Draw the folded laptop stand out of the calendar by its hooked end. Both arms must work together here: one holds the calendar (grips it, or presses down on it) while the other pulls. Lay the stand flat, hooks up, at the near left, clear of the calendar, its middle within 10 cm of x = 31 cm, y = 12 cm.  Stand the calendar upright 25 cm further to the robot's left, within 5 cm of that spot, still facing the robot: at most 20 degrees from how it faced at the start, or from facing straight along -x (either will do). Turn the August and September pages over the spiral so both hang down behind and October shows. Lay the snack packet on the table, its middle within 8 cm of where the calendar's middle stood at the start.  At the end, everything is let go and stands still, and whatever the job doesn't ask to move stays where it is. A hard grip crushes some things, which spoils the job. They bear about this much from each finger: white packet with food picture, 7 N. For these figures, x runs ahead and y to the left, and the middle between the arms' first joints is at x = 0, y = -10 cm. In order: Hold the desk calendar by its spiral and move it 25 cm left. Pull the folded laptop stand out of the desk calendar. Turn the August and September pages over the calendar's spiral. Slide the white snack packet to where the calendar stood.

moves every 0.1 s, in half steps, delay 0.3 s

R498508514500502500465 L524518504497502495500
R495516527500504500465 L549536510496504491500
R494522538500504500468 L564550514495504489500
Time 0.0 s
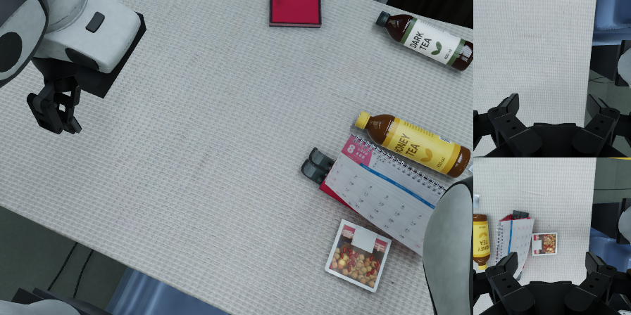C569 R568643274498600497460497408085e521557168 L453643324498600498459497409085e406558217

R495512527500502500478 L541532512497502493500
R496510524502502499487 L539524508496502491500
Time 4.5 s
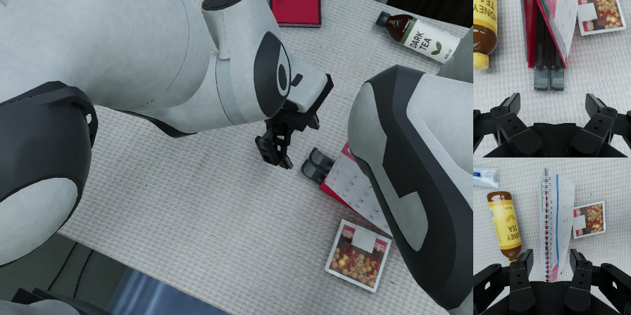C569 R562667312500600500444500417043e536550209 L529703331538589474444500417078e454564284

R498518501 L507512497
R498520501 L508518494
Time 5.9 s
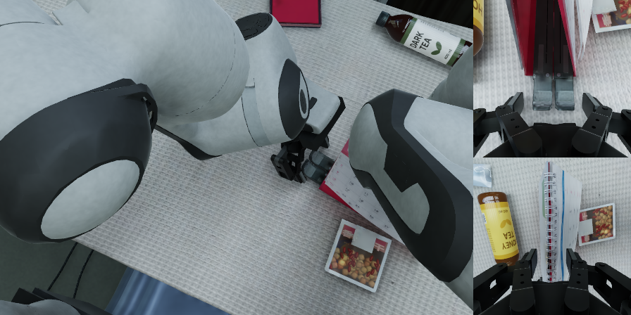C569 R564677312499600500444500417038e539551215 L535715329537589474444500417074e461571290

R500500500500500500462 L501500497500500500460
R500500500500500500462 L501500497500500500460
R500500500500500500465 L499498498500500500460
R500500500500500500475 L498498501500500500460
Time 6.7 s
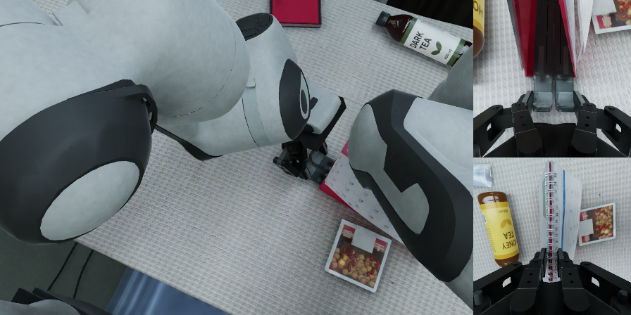C569 R564677312499600500444500417013e539551215 L535715329537589474444500417049e461571289

R500500500500490500490 L439494520500490500490
R502500499500488500490 L432496520499490498490
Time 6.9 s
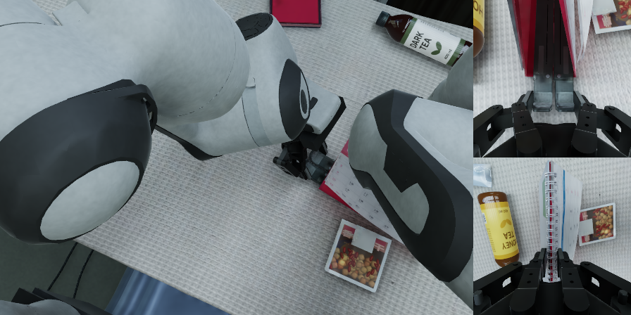C569 R564677312499600500444500417013e539551215 L535715329537589475444500417049e461571289

R502500499500490500490 L455496512499492498490
R502500499500494500490 L457498511499494498490
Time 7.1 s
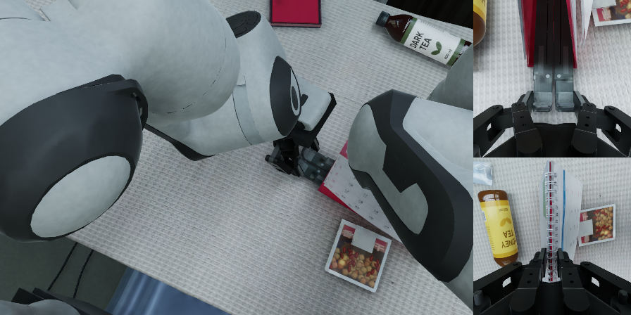C569 R563677312499600500447500415013e539551215 L530714331538589476447499415049e459570289

R502498499500492500490 L451498514500494500490
R502498499500492500490 L430498521502494499490
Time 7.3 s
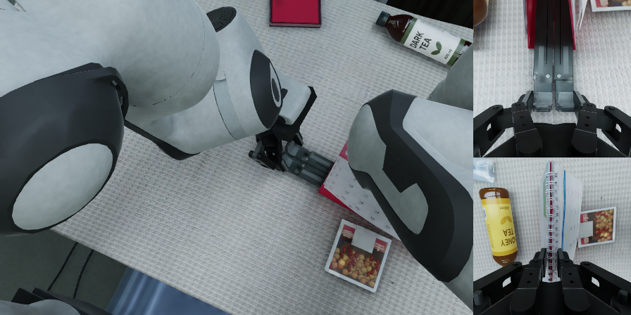C569 R563677312499600500450500413013e539551215 L523714333539589477451499413049e456568290

L453496513
R502498499500496500490 L463496511499498498490
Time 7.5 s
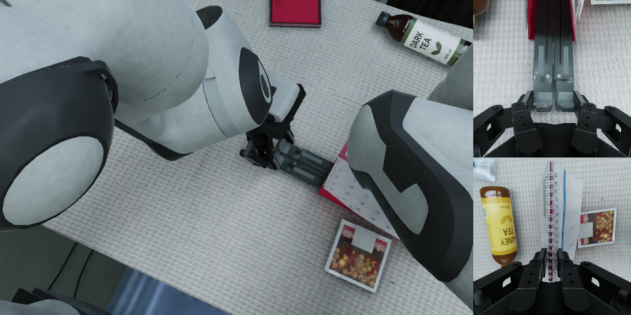C569 R564677312500600500452500412013e539551215 L519714334540589478453499412049e454567290

L457498516
L429500527500496500490
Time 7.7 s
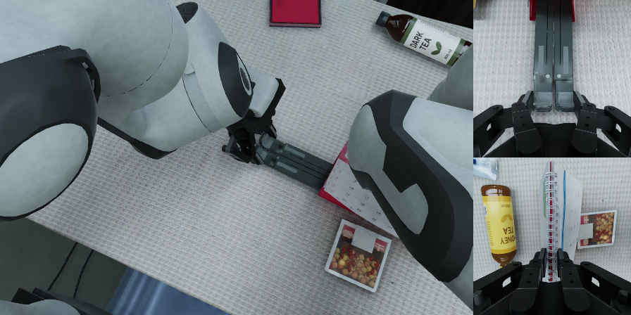C569 R564677312500600500454500411013e539551215 L511714336540589480455500411049e452566290

R500500500500498500490 L448496520
L457496518
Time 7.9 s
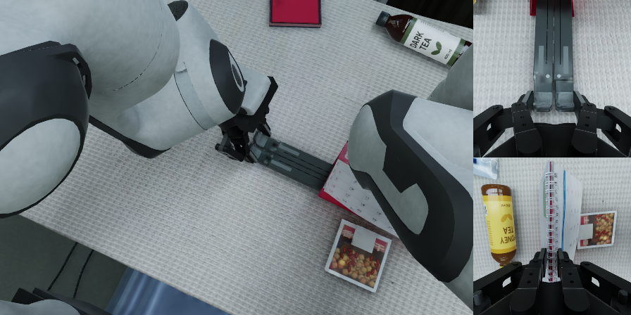C569 R564677312500600500455500411013e539551215 L508714337540589480455500411049e450566290

L455498521
L431500532
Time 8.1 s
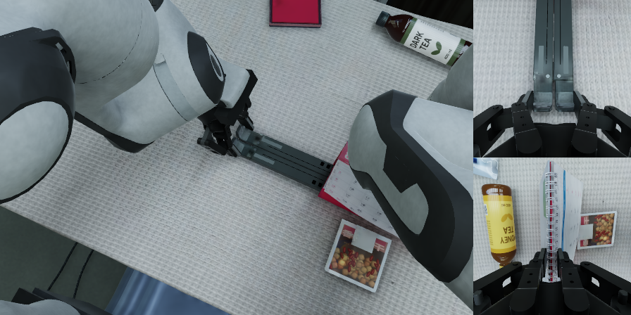C569 R564677312500600500455500411013e539551215 L501714341541589481457500410049e448565291

L454498519
L464496517
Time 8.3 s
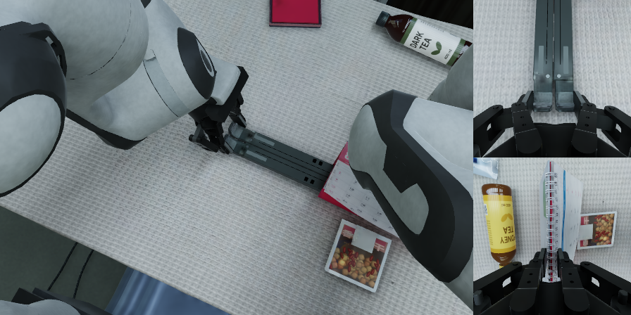C569 R564677312500600500455500411013e539551215 L497714342541589481457500410049e446565291

L458498519
L431498532
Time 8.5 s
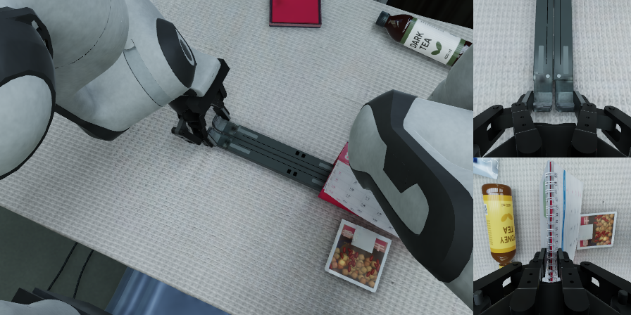C569 R564677312500600500456500410013e539551215 L490714346541589481457500410049e444565292

L451498523
L459496506
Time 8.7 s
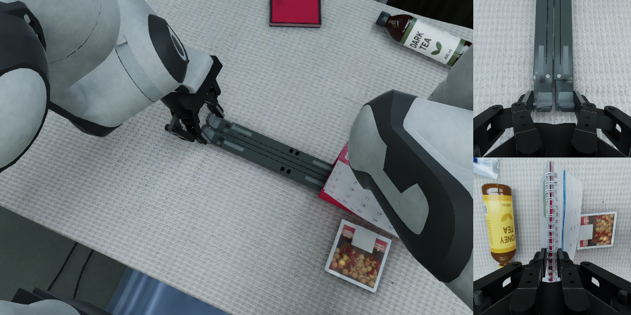C569 R564677312500600500456500410013e539551215 L487714347541589481457500410049e443565293

L453498493
L429498493
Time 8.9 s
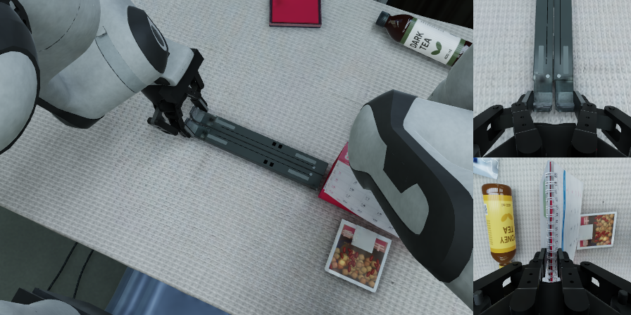C569 R564677312500600500456500410013e539551215 L479714350541589481457500410049e441565294

L429494485
L439494473
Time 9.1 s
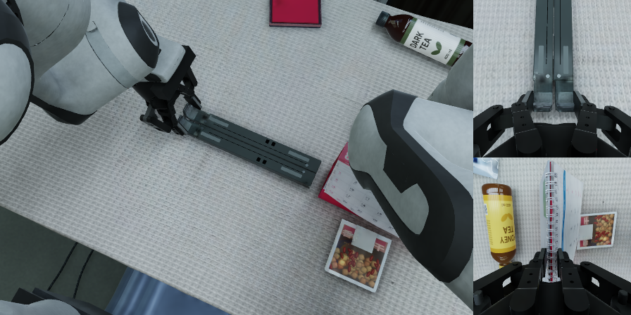C569 R564677312500600500456500410013e539551215 L476714350541589481457500410049e439564294

L439494464
L457496478
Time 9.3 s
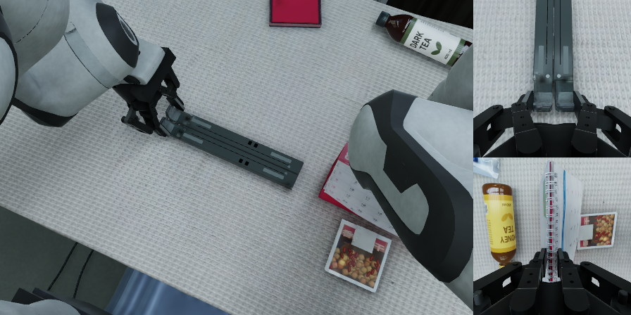C569 R564677312500600500456500410013e539551215 L467714350541589481457500410049e437563294

L456496481
L451496476
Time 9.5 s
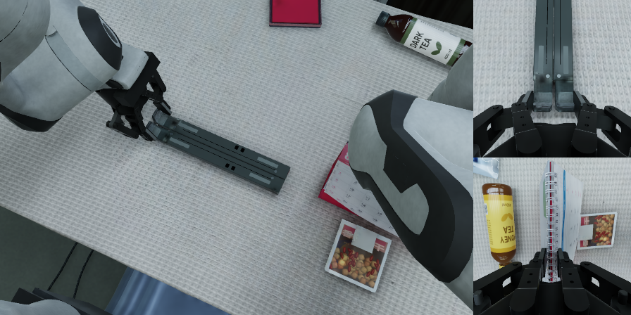C569 R564677312500600500456500410013e539551215 L461714347541589480457500410049e434562292

L433496465
L452494478
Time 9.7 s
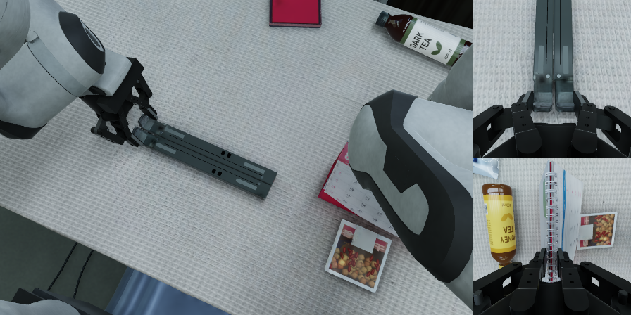C569 R564677312500600500456500410013e539551215 L456713345541589481457500410049e432561291

L459498479
L457500478
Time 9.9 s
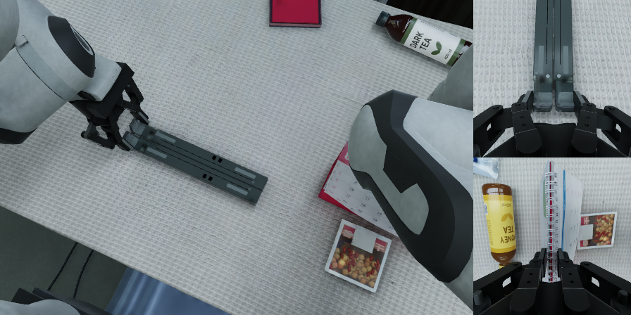C569 R564677312500600500456500410013e539551215 L451713342541589481457500410049e430560290

L445500472
L460498481
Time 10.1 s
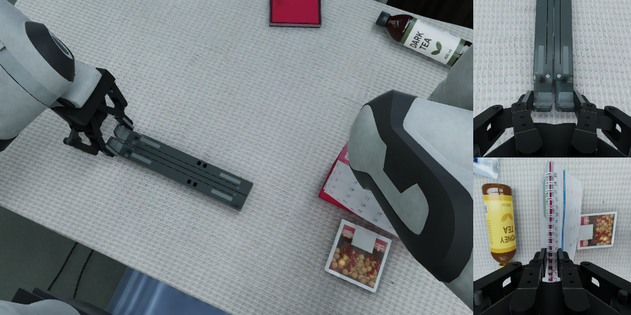C569 R564677312500600500456500410013e539551215 L446713339541589481457500410049e428559288

L477500489
L480504490
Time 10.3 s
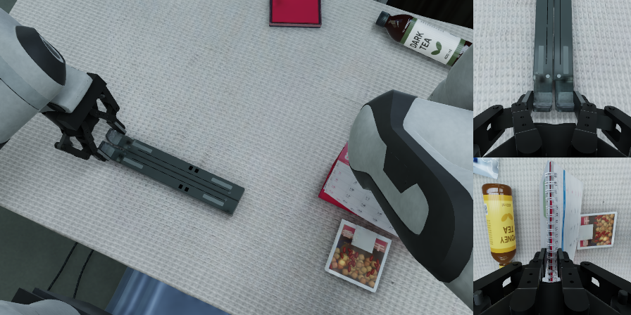C569 R564677312500600500456500410013e539551215 L440713337541589481457500410049e427558288

L475506489
L480504490
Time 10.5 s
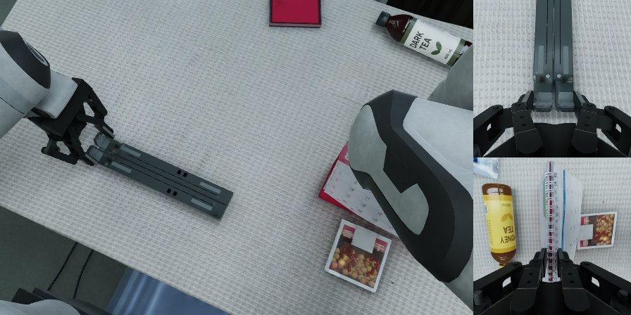C569 R564677312500600500456500410013e539551215 L437713335541589481457500410049e425558287

L485504492
L488504492
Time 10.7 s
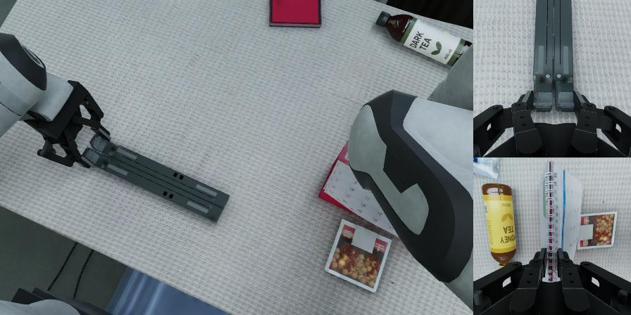C569 R564677312500600500456500410013e539551215 L435714334541589481457500410049e425558287

L487504495
L486504493
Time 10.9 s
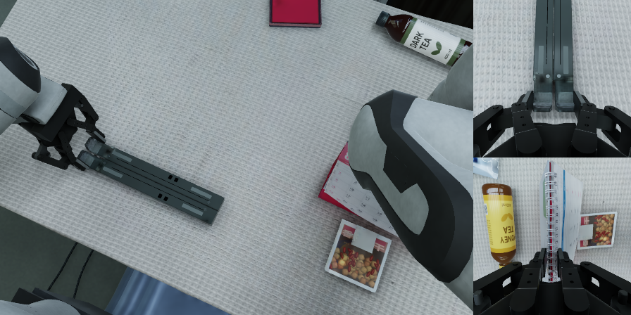C569 R564677312500600500456500410013e539551215 L433714333541589481457500410049e424558287

L487504495
L492502497
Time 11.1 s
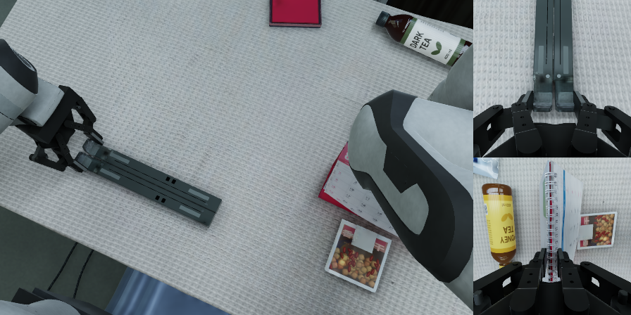C569 R564677312500600500456500410013e539551215 L432714332541589481457500410049e424558287

hold
hold
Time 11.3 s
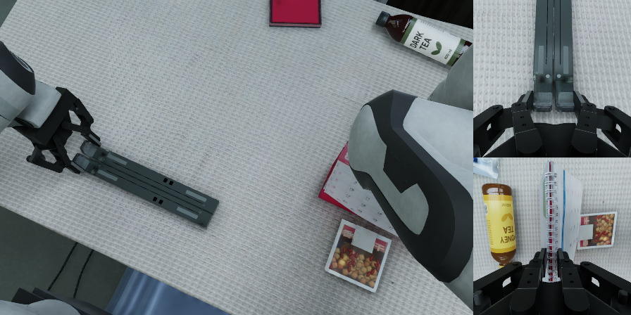C569 R564677312500600500456500410013e539551215 L430715332541589481457500410049e423558287

hold
R484486508 L500500500498502501536
